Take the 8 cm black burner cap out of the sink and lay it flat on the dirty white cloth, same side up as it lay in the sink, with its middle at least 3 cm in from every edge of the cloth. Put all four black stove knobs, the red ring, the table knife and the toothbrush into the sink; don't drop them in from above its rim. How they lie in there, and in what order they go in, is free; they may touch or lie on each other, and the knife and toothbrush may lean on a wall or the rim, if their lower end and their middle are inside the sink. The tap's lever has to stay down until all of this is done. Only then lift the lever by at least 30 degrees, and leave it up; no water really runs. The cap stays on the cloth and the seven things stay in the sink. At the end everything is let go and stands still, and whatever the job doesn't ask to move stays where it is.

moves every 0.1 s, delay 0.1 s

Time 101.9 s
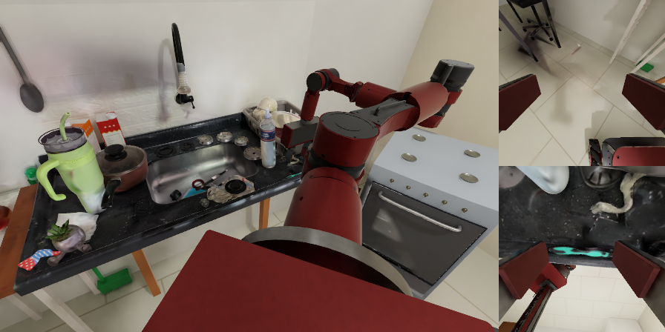C537 R554631442492600505587505548071e614555384 L358684179430565529536498593092e480656127 E431537

R590505533509525499500e519492467
R559501517505515499500e511494480
R523500505502505500500e504498493
R504500500
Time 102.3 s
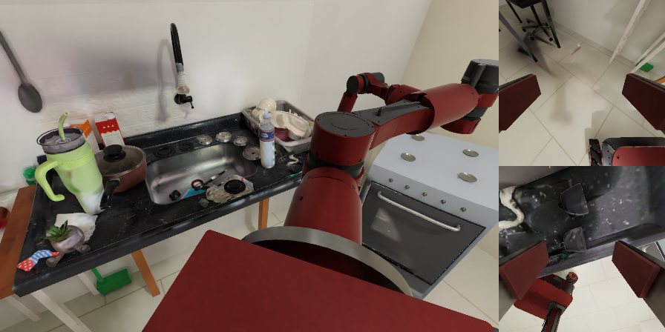C537 R585633455496598517598501520071e621552372 L358684179430565529536498593092e480656127 E431537

hold
hold
hold
R498504501500497500500
R496508501500493499500
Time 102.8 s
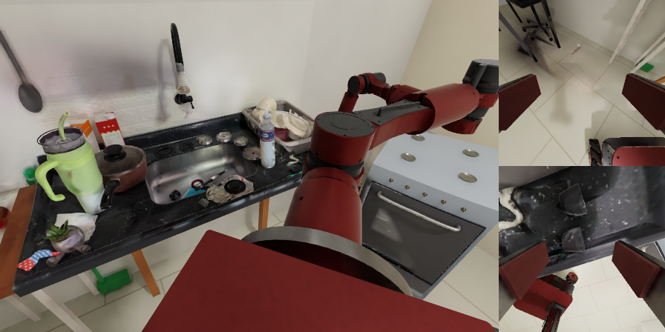C537 R585634455496598517598500521071e621553372 L358684179430565529536498593092e480656127 E431537

R494510500500492500500
R494510500500492500500
R495509501500492500500
R495509501500492500500
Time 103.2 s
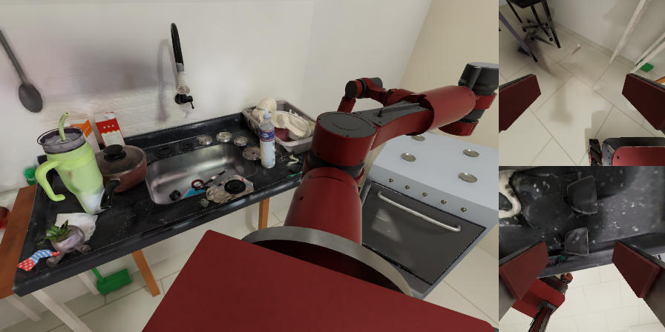C537 R583638455494598517594500534071e621555373 L358684179430565529536498593092e480656127 E431537

R496511501500496500500
R498512501
R499512502
R499512502
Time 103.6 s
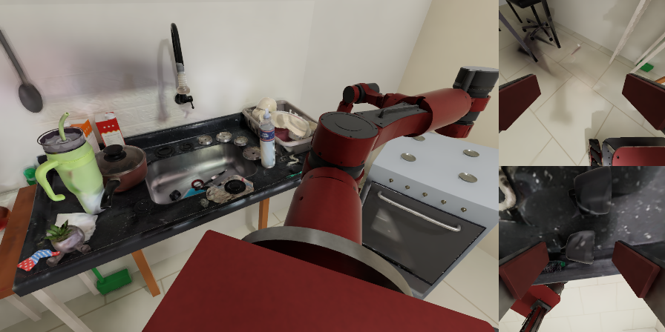C537 R582643455494598516593500537071e620557374 L358684179430565529536498593092e480656127 E431537

R498511502
R499510502
R499506501500500500460
R499501500500500500460
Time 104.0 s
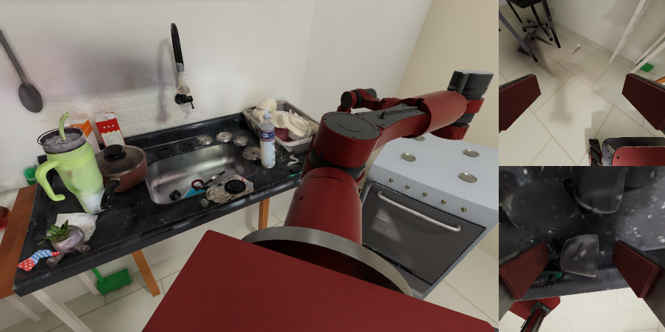C537 R582647456494598516593500537058e620558375 L358684179430565529536498593092e480656127 E431537

R500500500500500500460
R500500500500500500463
R500500500500500500463
R500500500500500500463
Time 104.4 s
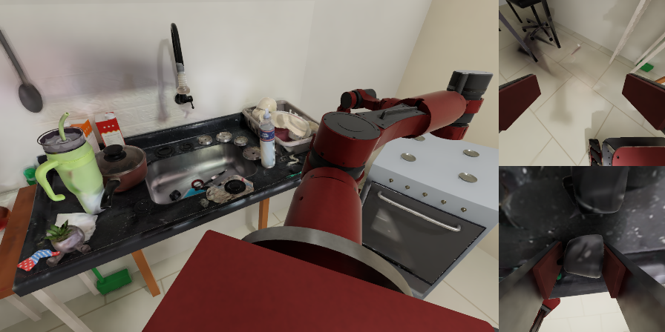C537 R582647456494598516593500537038e620558374 L358684179430565529536498593092e480656127 E431537

R500488498
R500476495
R487470487499497502490
R473467480499494504490
R466469478499493504490
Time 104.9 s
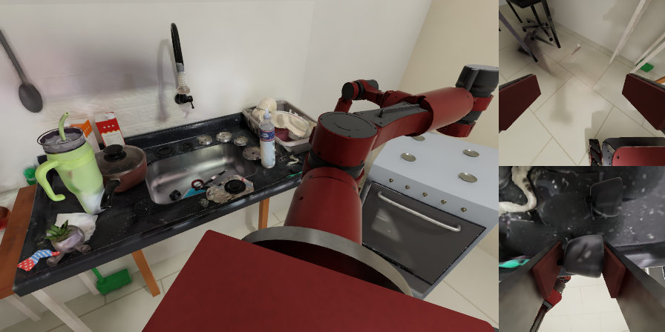C537 R575635451490598515591503542038e621555373 L358684179430565529536498593092e480656127 E431537

R463472477499493504490
R461472478499492505490
R461472479498492506490
R460472480498492506490
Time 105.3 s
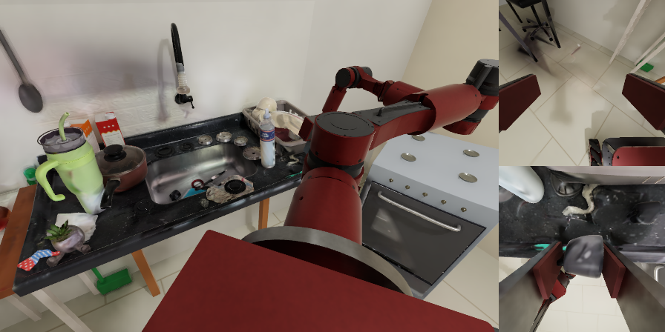C537 R560624442482598512586510551038e621552372 L358684179430565529536498593092e480656127 E431537

R459472480499491506490
R458471482499490506490
R458472484498490506490
R456472486498490507490
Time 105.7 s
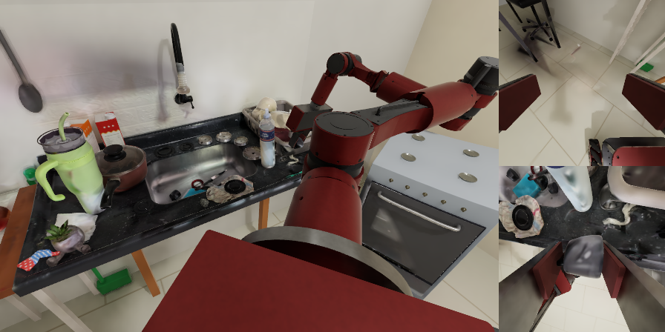C537 R543611434472596507577519562038e619552376 L358684179430565529536498593092e480656127 E431537

R456472488499489507490
R455471491499488508490
R454471493498488508490
R454472499498487509490
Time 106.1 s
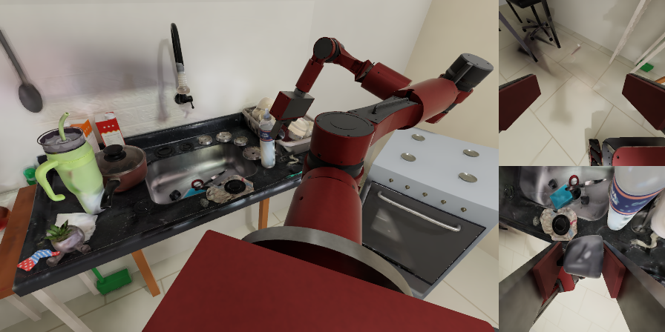C537 R523599429461592498563528573038e612552386 L358684179430565529536498593092e480656127 E431537

R454472503498486510490
R457472509497486510490
R459472514497485509490
R466477516498488508490
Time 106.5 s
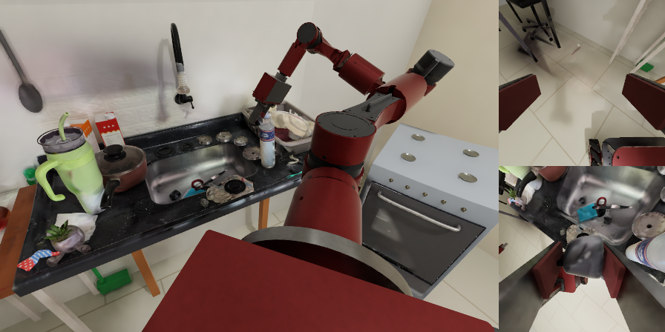C537 R504587432449585486541538583038e600552399 L358684179430565529536498593092e480656127 E431537

R474482515498490507490
R487490508499495503490
R496498501
hold
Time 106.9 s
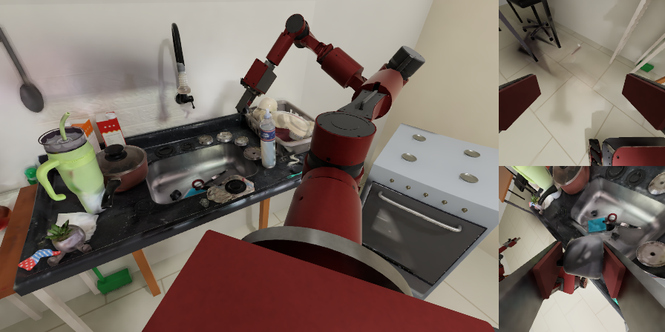C537 R495580437445581478528543586038e590552407 L358684179430565529536498593092e480656127 E431537

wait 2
R497505501500499499490e497500502
R490520505501497497490e488501508
R482540509502494493490e477501514
R476558510503490489490e465501520
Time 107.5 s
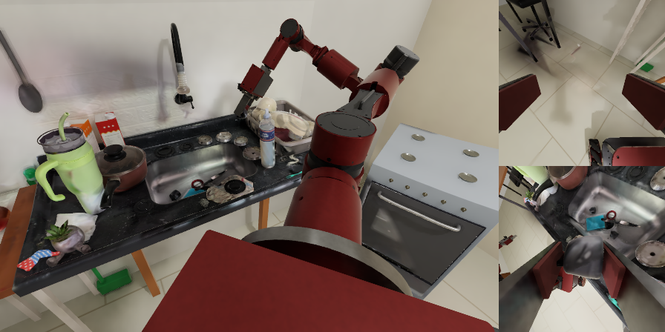C537 R492589439451584477526540588038e584552411 L358684179430565529537498593092e480656127 E431537

R474574510504487485490e455501522
R478583510507484482490e447501523
R485586511510481480490e443501520
R494586513511478478490e438501518
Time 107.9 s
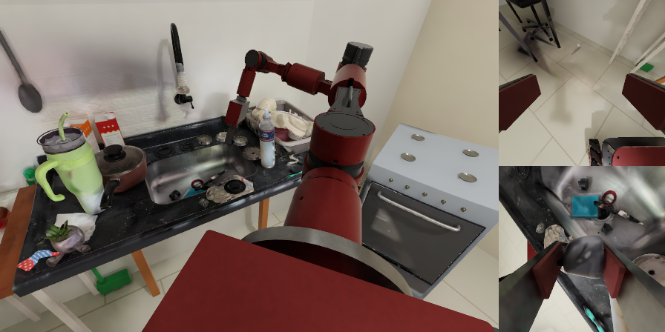C537 R484620443475594477515527595038e567553418 L358684179430565529536498593092e480656127 E431537

R502577518512475477490e435500513
R508564523514474477490e436500509
R510549528514474478490e441500504
R508534531513475480490e446500501
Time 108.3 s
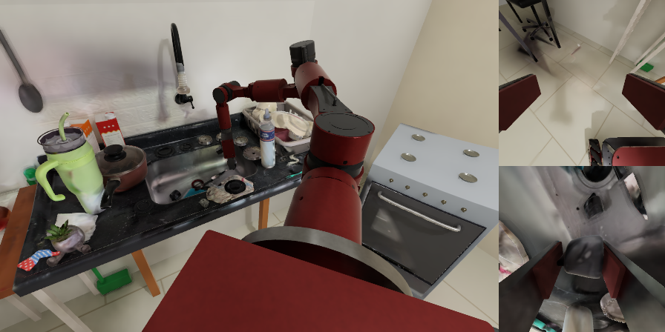C537 R486654454520598498479506598038e539553423 L358684179430565529536498593092e480656127 E431537

R505521530511479484490e455500498
R502511524508484488490e467500497
R500504514505490493490e480500498
R500501505502496497490e493500499
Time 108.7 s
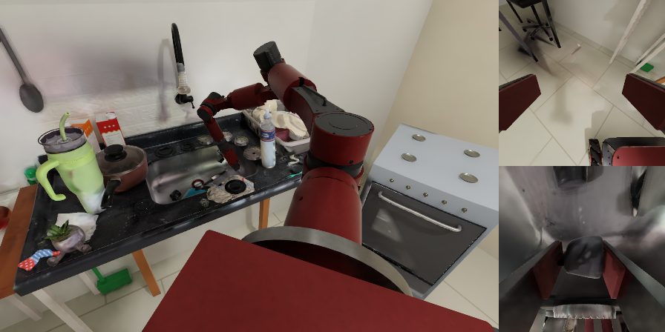C537 R488660464535592516458500591038e524553423 L358684179430565529536498593092e480656127 E431537

hold
hold
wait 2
R500506500
R500511500
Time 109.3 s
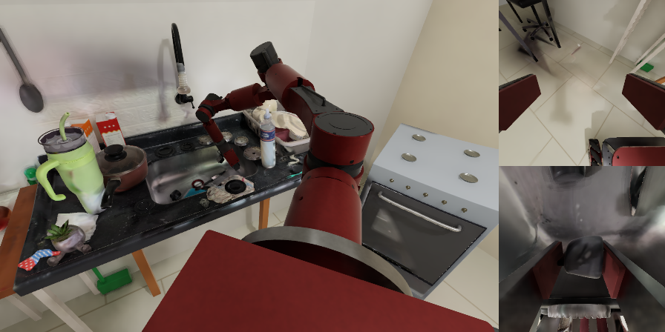C537 R489661465536591518456500590038e522553423 L358684179430565529536498593092e480656127 E431537

R500512500
R500513500
R500513499
R500513499
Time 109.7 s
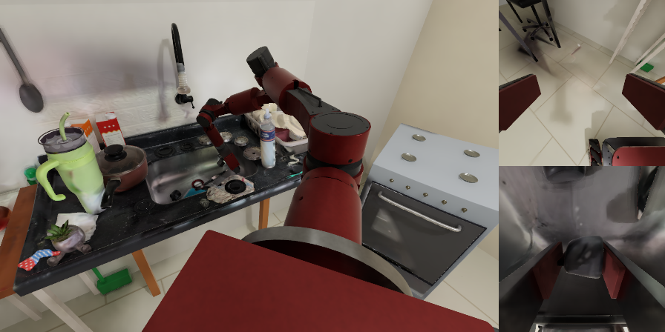C537 R489666465536591518456500590038e520556423 L358684179430565529536498593092e480656127 E431537

R500512500
R500512500
R500513500
R500513500
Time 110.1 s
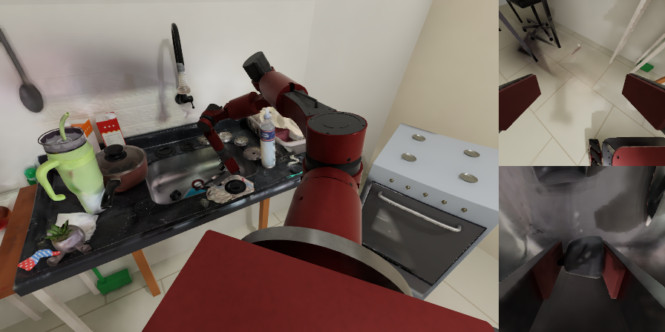C537 R489671465536591518456500590038e519558423 L358684179430565529536498593092e480656127 E431537

R500513499
R500513499
R500510500
R500507500
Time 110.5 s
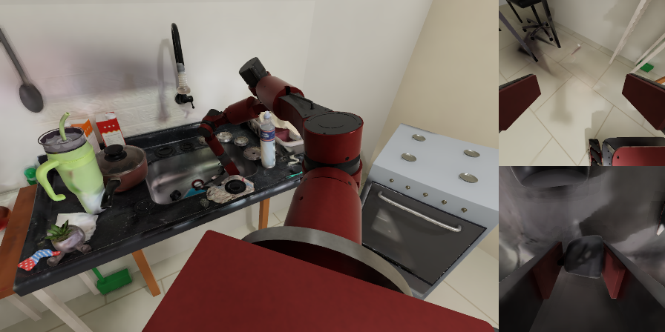C537 R489676465536591518456500590038e517561422 L358684179430565529536498593092e480656127 E431537

R500504500500500500522
R500501500500500500522
R500500500500500500513
hold
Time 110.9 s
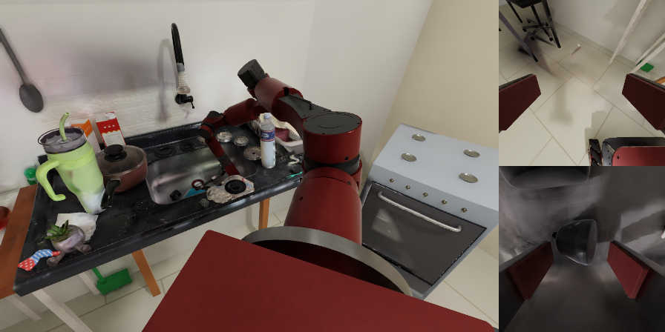C537 R489677465537591518456500590060e516562422 L358684179430565529536498593092e480656127 E431537

hold
hold
R500488500
R500476500
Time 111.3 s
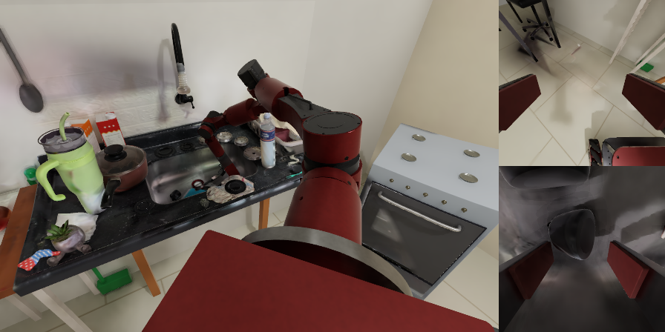C537 R488677464537591518456500590060e517561422 L358684179430565529536498593092e480656127 E431537

R499472503503499505510
R498471505506497510510
R500474505508496513500
R501478504509496514500
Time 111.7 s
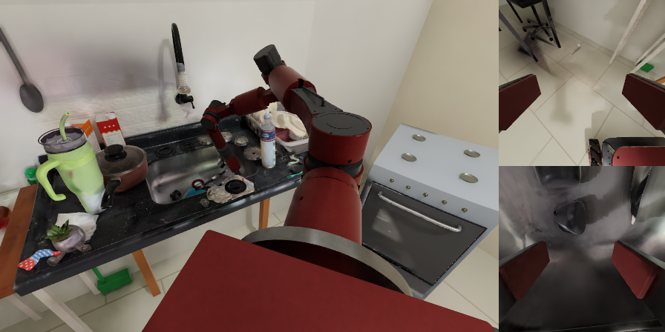C537 R488665465527593524453490588069e528553423 L358684179430565529536498593092e480656127 E431537

R503480501510495514500
R504480497510495515500
R507479493509495515500
R509477491509495514500
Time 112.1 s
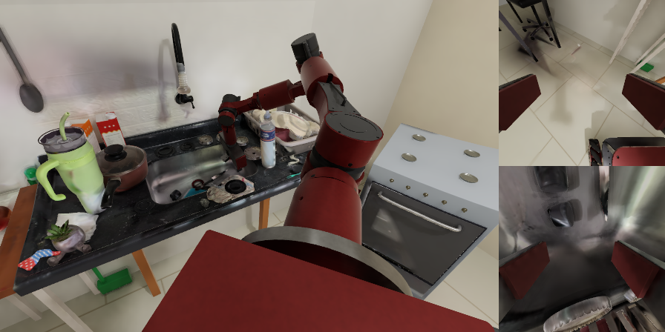C537 R489656465504592539452467581069e552548422 L358684179430565529536498593092e480656127 E431537

R511475487509495514500
R512475483509495515500
R514474479509496515500
R516472477510496514500
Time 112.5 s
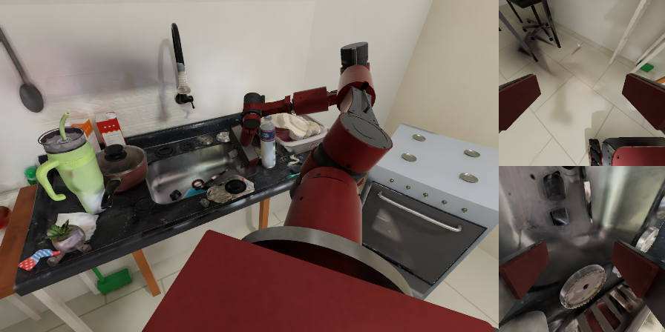C537 R493645458481584551455446571069e580554412 L358684179430565529536498593092e480656127 E431537

R519470473510496514500
R521469470509496515500
R523470467508496515500
R524470466508497513500
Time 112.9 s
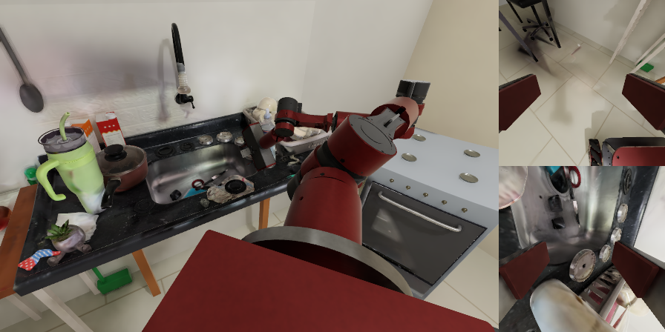C537 R502630444457567561466426557069e610572386 L358684179430565529536498593092e480656127 E431537

R524470465508497512500
R524471464507497512500
R525472464506498511500
R525473464506498511500
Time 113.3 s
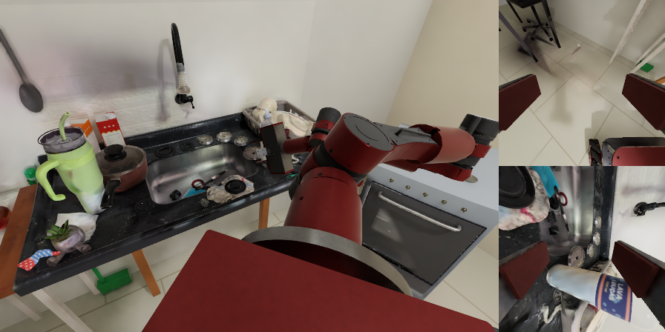C537 R510618430444552565476415547069e625577358 L358684179430565529536498593092e480656127 E431537

R522478469505498509500
R518483476504499507500
R510492488502499503500
R503499497
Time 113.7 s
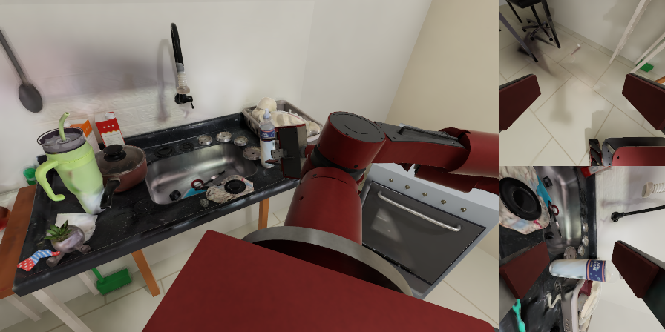C537 R518608419437540566485409540069e632568332 L358684179430565529536498593092e480656127 E431537

hold
hold
hold
R503503503498502501500e500503500
R510508510494505503500e500502501
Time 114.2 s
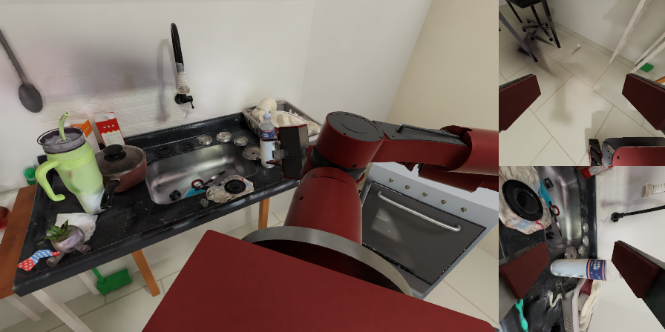C537 R518609418437540566485410540069e632566330 L358684179430565529536498593092e480656127 E431537

R519515518488509506500e500500503
R527522526483513509500e500499505
R535526532480517511500e500498507
R542528535478520513500e500498508
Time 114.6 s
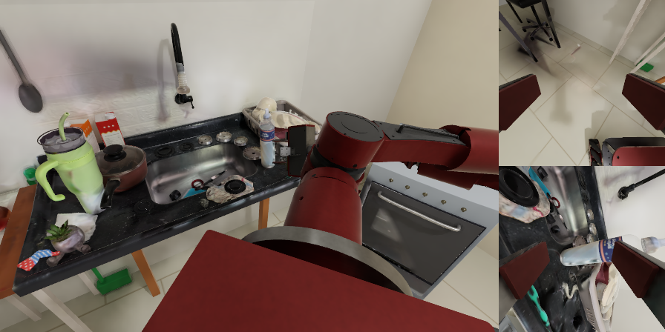C537 R530617430444548567507422562069e632566332 L358684179430565529536498593092e480656127 E431537

R547528536477522516500e500498508
R551527536477525518500e500497509
R554525536478526519500e499497510
R555521534480526519500e499498510
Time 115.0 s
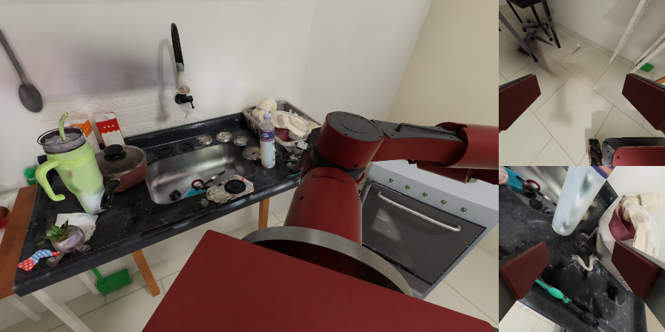C537 R549628444453557567545450574069e632565335 L358684179430565529536498593092e480656127 E431537

R555518532482526518500e499498509
R552514528485524517500e499498509
R546510524488521516500e499498507
R539507519491518513500e499498506
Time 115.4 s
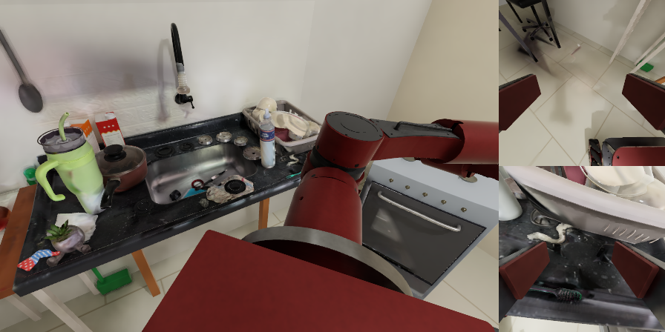C537 R573635457462563568580485558069e632564339 L358684179430565529536498593092e480656127 E431537

R530504514494514510500e500499504
R518502508497508505500e500500502
R506501503e500500501
hold
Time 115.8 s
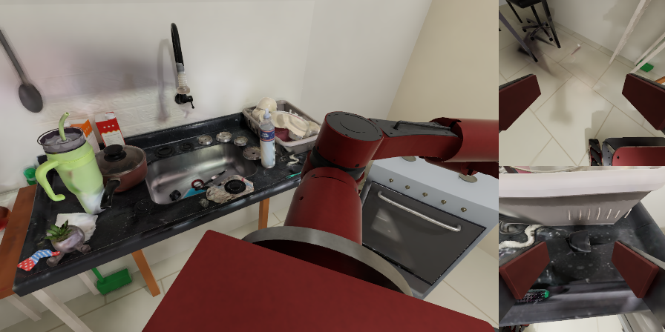C537 R584636462467564569590500544069e631563341 L358684179430565529536498593092e480656127 E431537

hold
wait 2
R498503502
R496505504
R496506505
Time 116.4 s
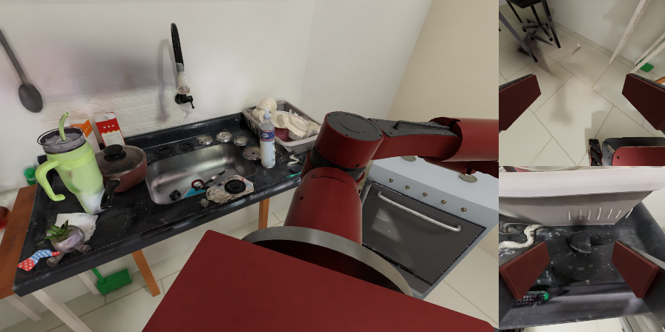C537 R583637463467564569590500544069e631564342 L358684179430565529536498593092e480656127 E431537

R496507506500499501500e499510505
R496506506e499510505
R496506505
R496507506
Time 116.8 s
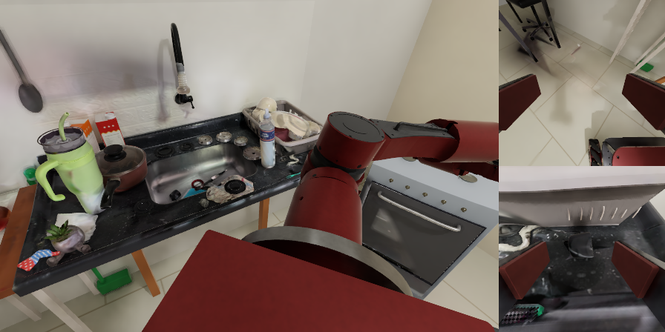C537 R582640465466564569590500544069e631566344 L358684179430565529536498593092e480656127 E431537

R495508508
R495508508
R495508508
R496507508
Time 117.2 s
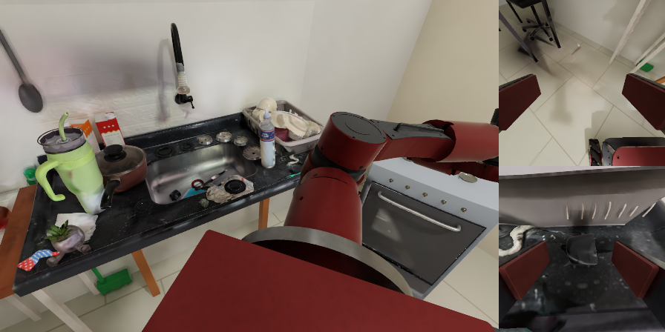C537 R580644469466564569590501544069e630569348 L358684179430565529536498593092e480656127 E431537

R496506507
R498504504500500500460
R499501501500500500460
R500501500500500500460
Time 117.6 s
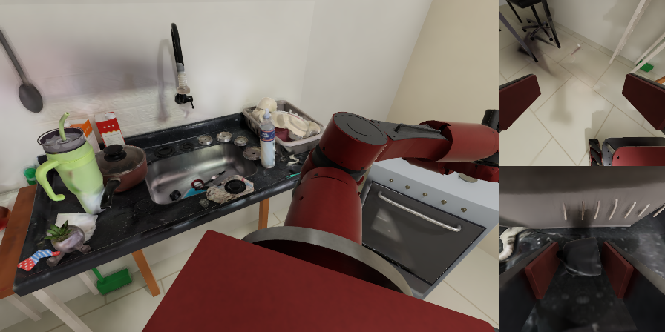C537 R579645471466564569590501544040e629570351 L358684179430565529536498593092e480656127 E431537

R500501500500500500461
R500500500500500500461
R500500500500500500461
R504493492
R508485483
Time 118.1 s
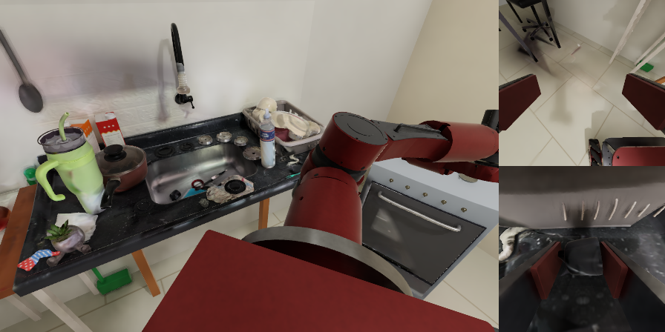C537 R579645470465564569590501544040e629570350 L358684179430565529536498593092e480656127 E431537

R506483478494499501490
R501484477488497502490
R495484477485497503490
R490485477483497503490
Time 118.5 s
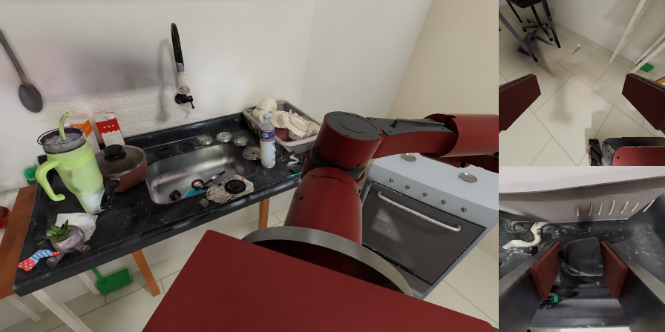C537 R580638461462571560588509546040e630561347 L358684179430565529536498593092e480656127 E431537

R484483477483496503490
R480481476483496503490
R475478475483496503490
R471476474483496503490
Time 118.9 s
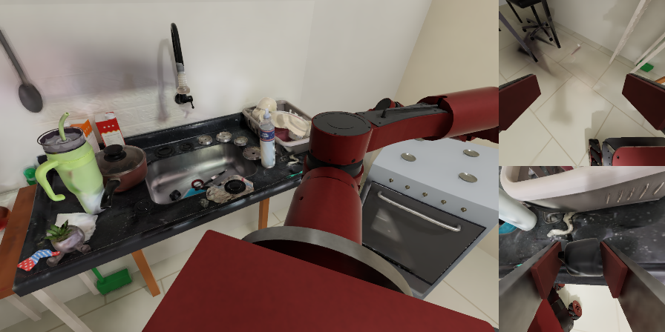C537 R572630450455581537585526546040e628546352 L358684179430565529536498593092e480656127 E431537

R468475474484496503490
R465474474484496503490
R463473475485496502490
R463473476486496502490
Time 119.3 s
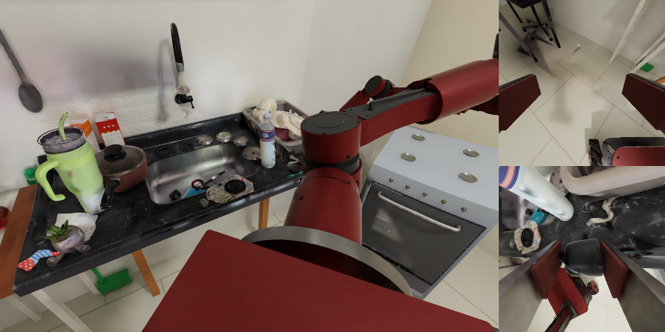C537 R557618439450585514581541543040e623534360 L358684179430565529536498593092e480656127 E431537

R463473477487497502490
R463473478488497502490
R469478482490497502490
R474483486492498502490
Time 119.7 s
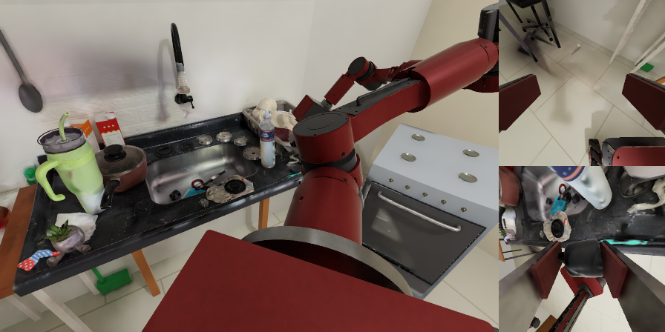C537 R541606429446584495577551537039e617527367 L358684179430565529536498593092e480656127 E431537

R486491493496499501490
R497498498
hold
hold
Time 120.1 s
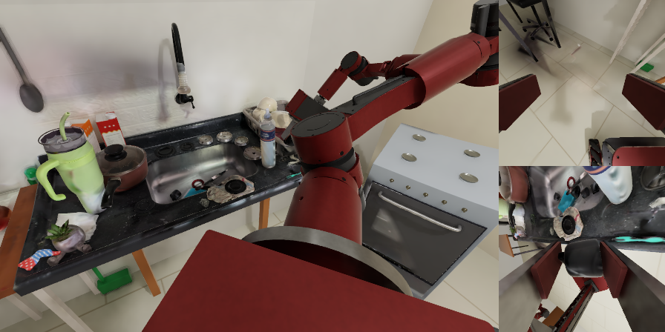C537 R536603427445583489576555535039e615526370 L358684179430565529536498593092e480656127 E431537

R489499500501497500490e499506506
R460492499504491500490e495520522
R430479498510486501490e489533538
R414465499516485503490e480539548
R417455500520488504490e473536549
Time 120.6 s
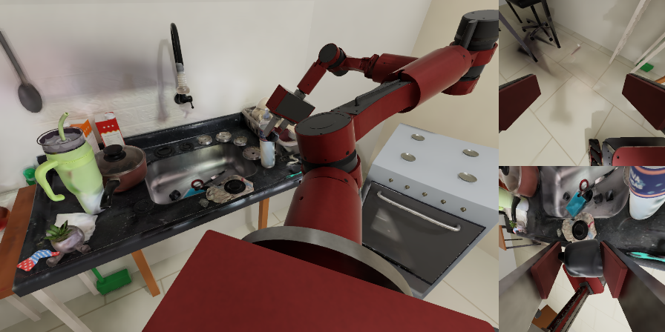C537 R511595426446584492568549554039e610535383 L358684179430565529536498593092e480656127 E431537

R432453501520492505490e472527541
R458465501513496505490e481516525
R484485500505498503490e492506509
R498498499
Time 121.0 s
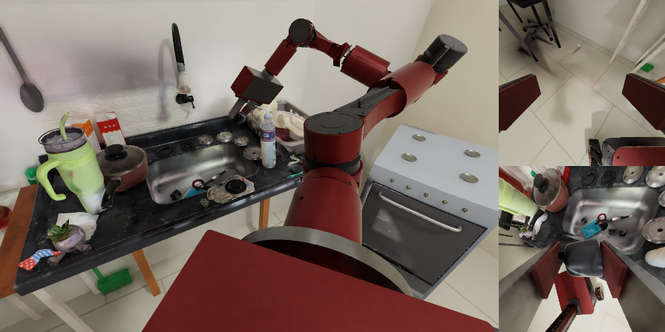C537 R491581426442581504561541568039e603544395 L358684179430565529536498593092e480656127 E431537

hold
hold
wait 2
R496506503499501499490e495500505
R486522511497504496490e483501516
